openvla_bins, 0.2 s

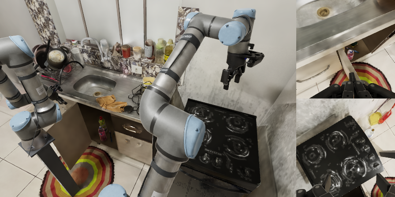R 391 -59 801, 11 83 54, -80 40 -45, 87. L -691 39 1424, 35 47 81, 65 50 -57, 1. Camera 1628, 0 -75 -66

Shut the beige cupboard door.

128 128 128 128 128 128 255 123 132 129 130 143 137 0
